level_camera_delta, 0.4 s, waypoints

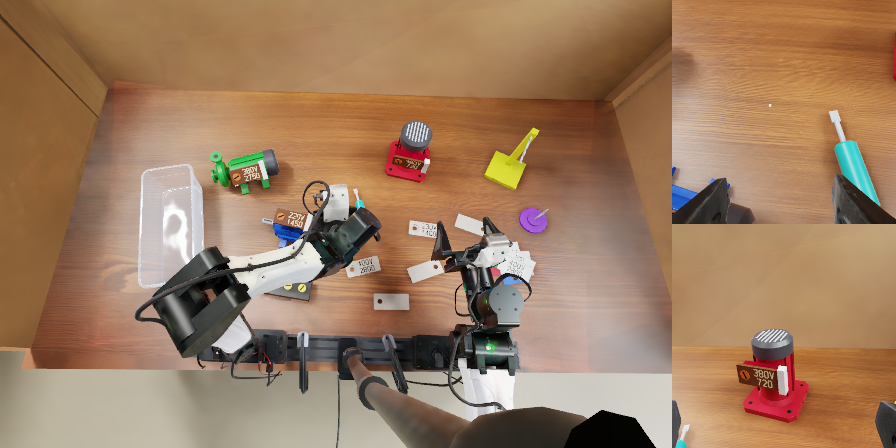R 256 705 270, -12 -3 99, 99 7 12, 95. L -11 812 351, -6 60 80, 100 -1 8, 48. Camera 930, -1 93 36, 100 1 0

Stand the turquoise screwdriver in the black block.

L571553532483481498496
